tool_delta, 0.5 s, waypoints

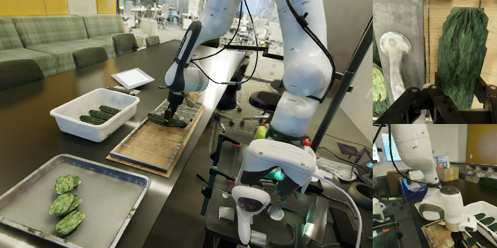R -28 514 903, -19 98 6, -28 0 -96, 45. Camera 586, 6 50 86, 99 -12 0

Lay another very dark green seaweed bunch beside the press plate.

R497498531500500500460
